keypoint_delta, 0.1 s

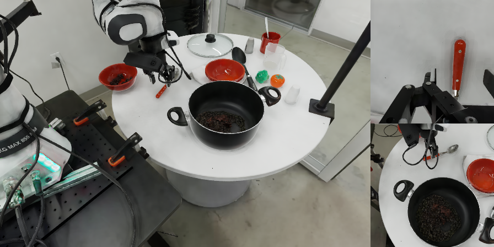R -118 528 669, 2 100 4, -90 0 43, 65. Camera 579, -3 76 65, 100 4 0

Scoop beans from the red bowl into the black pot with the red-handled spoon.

R496447497501500496493500500
